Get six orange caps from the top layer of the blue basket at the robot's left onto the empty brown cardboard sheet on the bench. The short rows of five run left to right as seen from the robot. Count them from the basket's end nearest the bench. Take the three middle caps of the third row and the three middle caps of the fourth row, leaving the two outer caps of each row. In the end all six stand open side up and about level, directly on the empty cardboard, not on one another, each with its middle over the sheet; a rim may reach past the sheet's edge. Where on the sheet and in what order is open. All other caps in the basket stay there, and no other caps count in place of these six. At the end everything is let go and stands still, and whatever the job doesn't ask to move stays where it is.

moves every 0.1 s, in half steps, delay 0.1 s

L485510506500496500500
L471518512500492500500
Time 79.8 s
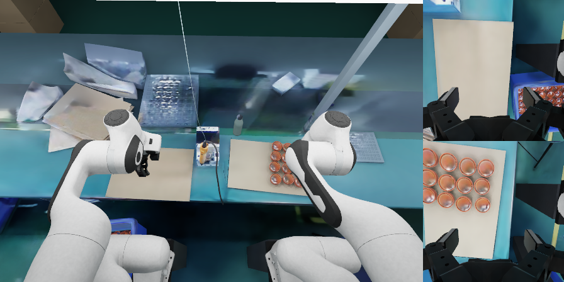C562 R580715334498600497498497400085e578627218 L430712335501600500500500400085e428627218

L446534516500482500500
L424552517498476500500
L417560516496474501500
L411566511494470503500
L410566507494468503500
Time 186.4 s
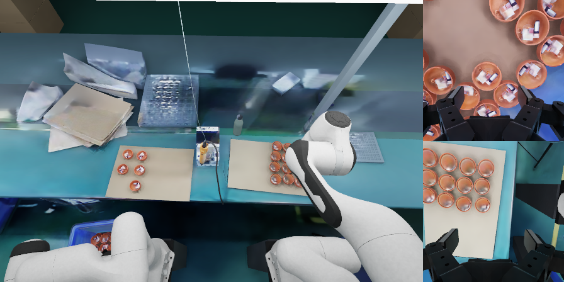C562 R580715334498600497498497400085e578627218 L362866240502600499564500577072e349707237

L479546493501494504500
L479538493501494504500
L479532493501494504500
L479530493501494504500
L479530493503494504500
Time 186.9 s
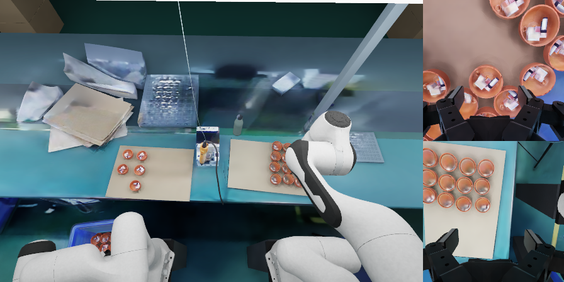C562 R580715334498600497498497400085e578627218 L362872240501600499564500577072e349713237

L481532493503494504500
L481532493502494502500e508528489
L481528495e507524491
L479522497
L479518497
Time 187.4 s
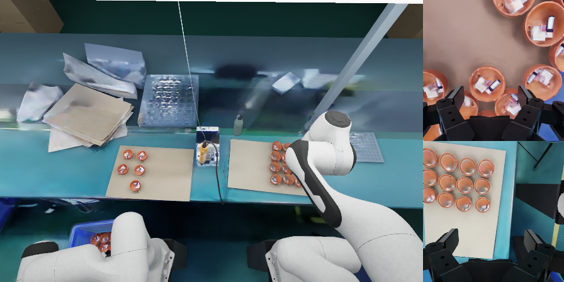C562 R580715334498600497498497400085e578627218 L362875239501600499563500578072e350716236

L480514499
L482512499
L482510499
L484510500
L490508499
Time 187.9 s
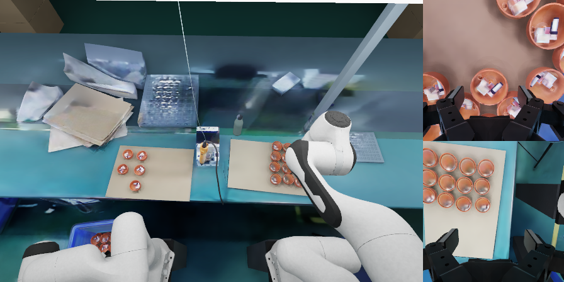C562 R580715334498600497498497400085e578627218 L360876239501600499562500578072e350717236

L496504501
hold
hold
hold
hold
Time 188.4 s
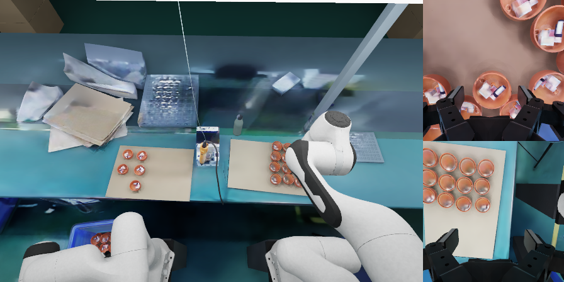C562 R580715334498600497498497400085e578627218 L360877239501600500562500579072e350717236

L498498502
L498498502
hold
hold
hold
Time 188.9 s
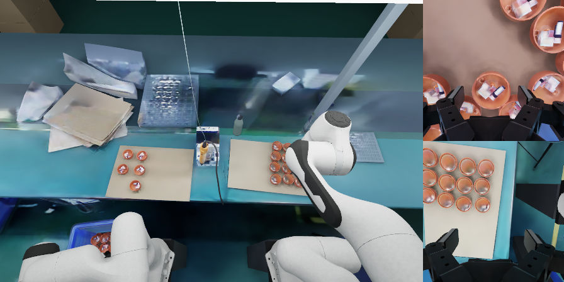C562 R580715334498600497498497400085e578627218 L359877239501600500561500579072e351718236

hold
L498506500
L496514501
L496524501
L498534500
L502538500
L504540499
L504532499
L502522500
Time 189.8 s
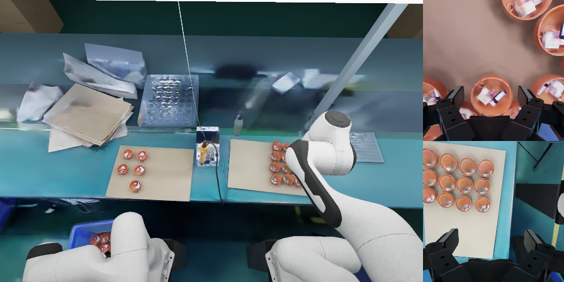C562 R580715334498600497498497400085e578627218 L359882239500600500561500579072e351721236

L500514498
L498508498
L498506498
L500504498
L502504500500502500460
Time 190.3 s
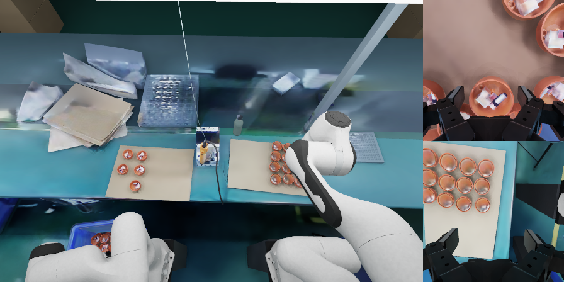C562 R580715334498600497498497400085e578627218 L359883239500600500561500579072e352723236

L502504500498502500460
L502504500498502500460
L502504500498502500460
L500484500498502500460
L500464500498500500460
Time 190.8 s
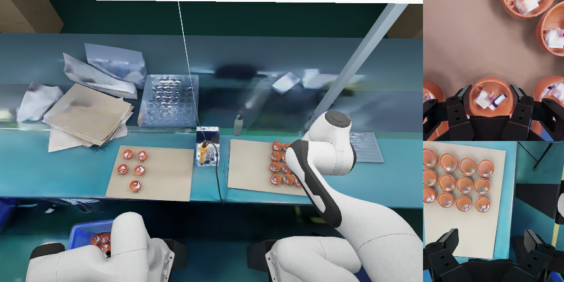C562 R580715334498600497498497400085e578627218 L359883239500600500562500579051e352722236

L500426500498502500460
L500386502
L499344508500508498490
L501360508500506498490
L500342514499512496490
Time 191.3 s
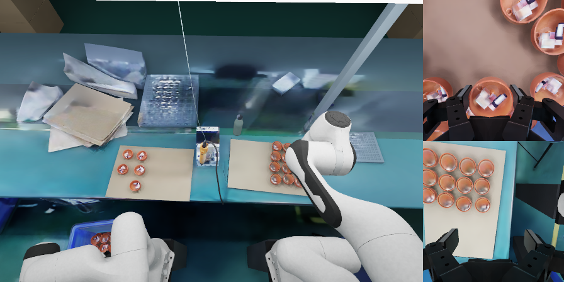C562 R580715334498600497498497400085e578627218 L358873239499600500563501577051e350713236

L498332527499516496490
L496320539499520496490
L501354536499516496490
L497352547499518496490
L492352556499520494490
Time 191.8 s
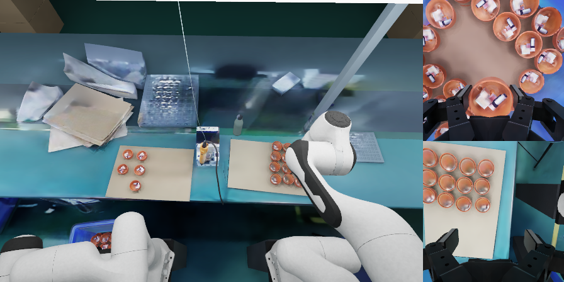C562 R580715334498600497498497400085e578627218 L354850244498600500571502571051e349690242

L482346571499524494490
L474338583497528494490
L487370561495520497490
L489370562495520497490
L491372566495520497490
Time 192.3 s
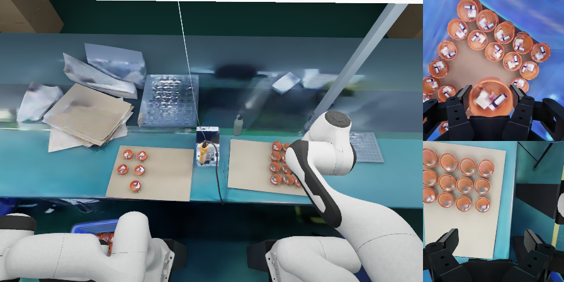C562 R580715334498600497498497400085e578627218 L345830258498600501581501558051e355667254

L489366576495524497490
L484354587495528497490
L489344593496530499490
L495340592496530499490
L508338586496530501490
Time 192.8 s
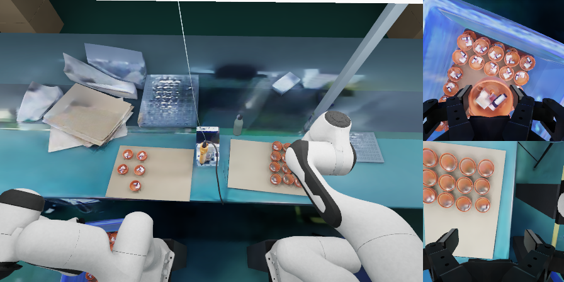C562 R580715334498600497498497400085e578627218 L338810275500600501591500541051e369646265

L517340578498530500490
L530342579498528500490
L540344577498528498490
L552350579498530498490
L562354582500530500490
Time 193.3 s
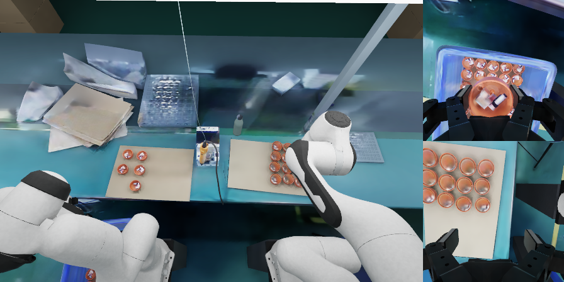C562 R580715334498600497498497400085e578627218 L336784292500600500598500521051e393629269

L577368588500526500490
L592380590500524500490
L599408583500520500490
L599434572500518500490
L598454561498514500490
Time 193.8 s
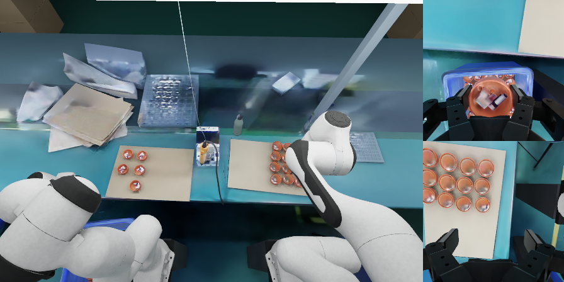C562 R580715334498600497498497400085e578627218 L346763311500600500600500502051e413621264

L580472537498508500490
L580486537498506500490
L582492539500506500490
L592496547500508498490
L582496537
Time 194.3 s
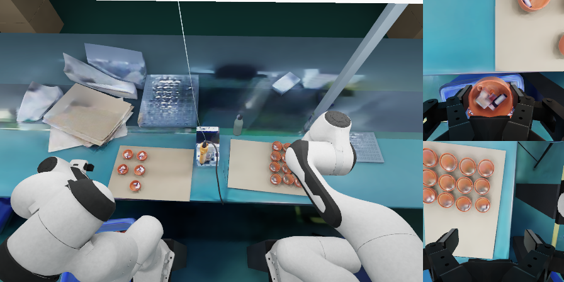C562 R580715334498600497498497400085e578627218 L356761322499600500600501492051e419620264

L580512537500504498490
L580528535500504498490
L582544539500504498490
L569542530
L556560522502500498490
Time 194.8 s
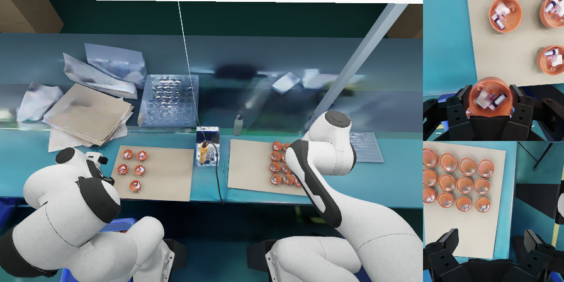C562 R580715334498600497498497400085e578627218 L368763331499600499599501485051e419620267

L542568512
L533574505
L531570502
L530562500498496500490
L526542500
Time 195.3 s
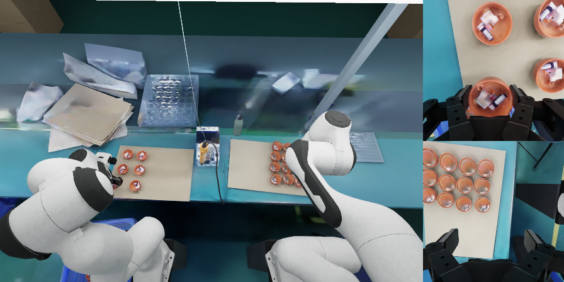C562 R580715334498600497498497400085e578627218 L371774333500600500599500484051e413623273

L520532501
L516526500
L512524500
L512526498
L512526498
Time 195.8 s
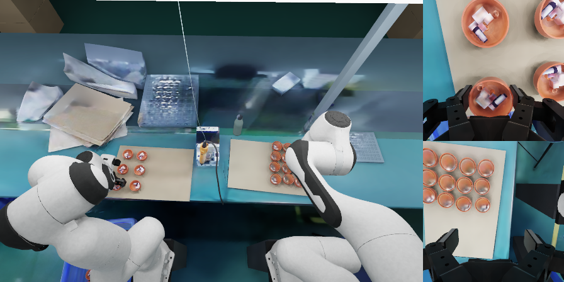C562 R580715334498600497498497400085e578627218 L373778334499600500599501484051e409625277

L512528498
L512524498
L510520499
L510514499
L510508499
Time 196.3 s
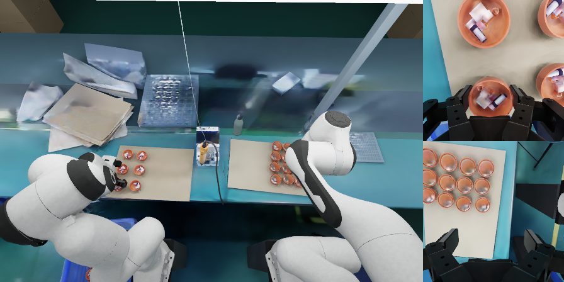C562 R580715334498600497498497400085e578627218 L373781334500600500599500484051e406626279

L512506498
L512504498
L512504498
L510504497
L505504495
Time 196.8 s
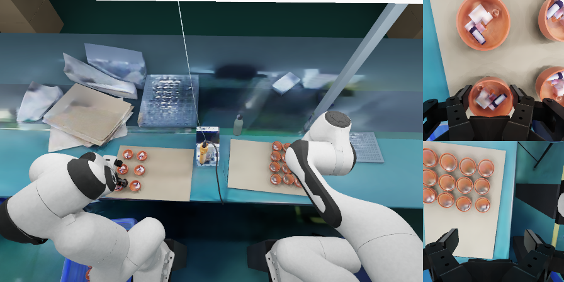C562 R580715334498600497498497400085e578627218 L374782335499600500599501486051e406626280

L503502493
L503502492
L503502492
L503502492
L503500493
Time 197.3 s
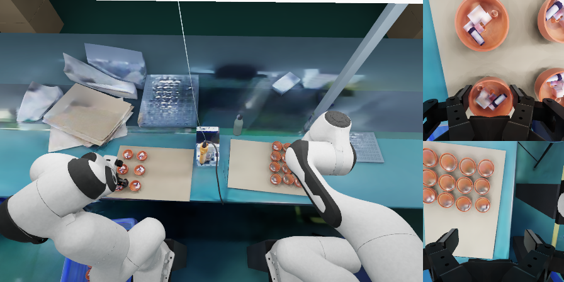C562 R580715334498600497498497400085e578627218 L374782335499600500599501486051e406626280

L501500496498500498521
L500500500498500498521
L500484500498500498521
L500466500498500498514
L498428502
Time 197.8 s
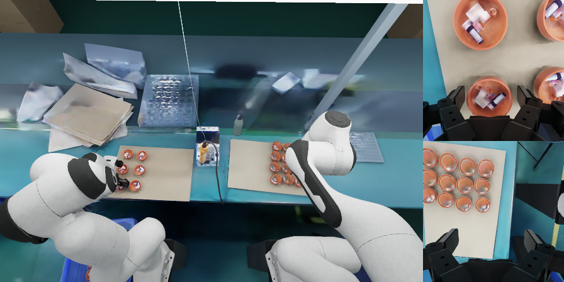C562 R580715334498600497498497400085e578627218 L374782334499600499599501486072e408625279

L497390507
L493348507
L493320507
L494354503504504501500
L500364500506504501500
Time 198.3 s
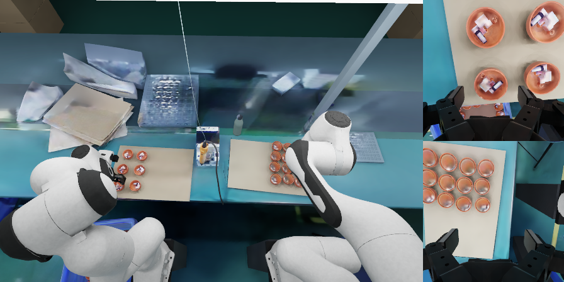C562 R580715334498600497498497400085e578627218 L373763335499600498599500487072e419621269

L506380499504504499500
L510400499
L510412503503504495500
L511436508505504495500
L512456510505504495500
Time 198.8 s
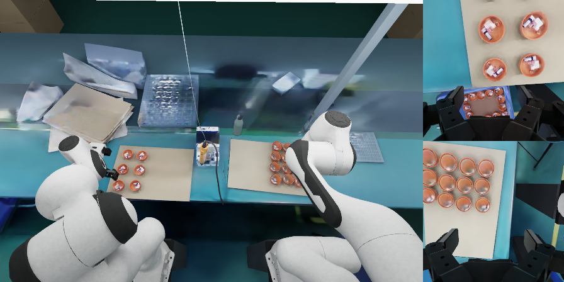C562 R580715334498600497498497400085e578627218 L372748333497600498599503487072e431619257

L511472508505504495500
L513480508503504493500
L513480508503504493500
L513480508503504493500
L509480509503504495500
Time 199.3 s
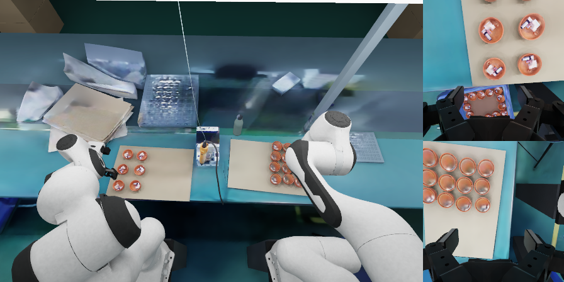C562 R580715334498600497498497400085e578627218 L373746334499600498599501486072e433619256

L505482507
L500488502
L498496498
hold
L498504498
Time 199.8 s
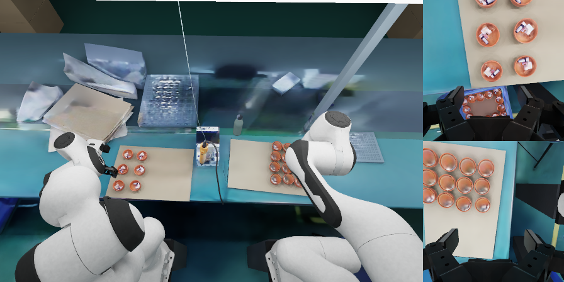C562 R580715334498600497498497400085e578627218 L374744335499600500599501485072e435619255

L500506500
L502506500
L502506500
L502506500
L502506500
L500506500
L500504500
L500504502
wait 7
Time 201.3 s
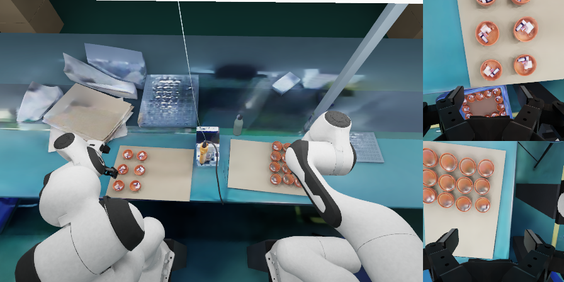C562 R580715334498600497498497400085e578627218 L374744334500600499599500485072e435619255

hold
hold
hold
hold
hold
hold
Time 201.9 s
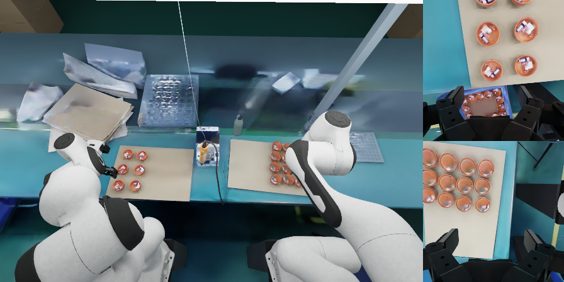C562 R580715334498600497498497400085e578627218 L374744334500600500599500485072e435619255

hold
hold
hold
hold
hold
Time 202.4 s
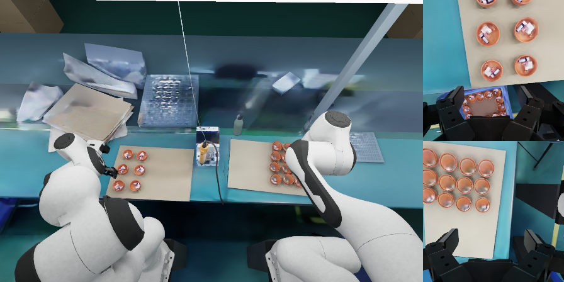C562 R580715334498600497498497400085e578627218 L374744334500600500599500485072e435619255

hold
hold
hold
hold
hold
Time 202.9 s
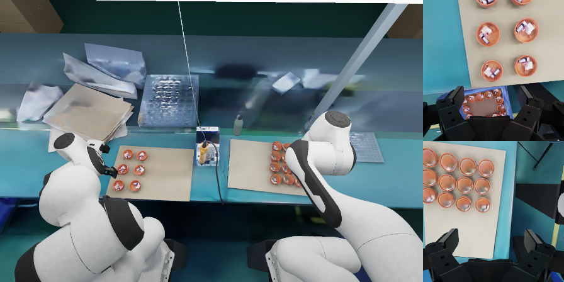C562 R580715334498600497498497400085e578627218 L374744335500600500599500485072e435619255

done
